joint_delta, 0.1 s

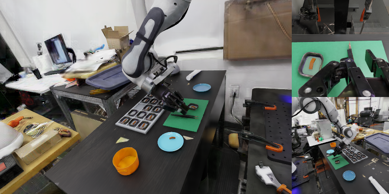R joints -9 49 10 -93 -4 90 3, 434 4 50, -80 4 -60, 3 100 3, 28. Camera 225 530 450, 54 -70 -47, -84 -50 -22

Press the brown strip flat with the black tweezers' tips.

R509535493543486476504501
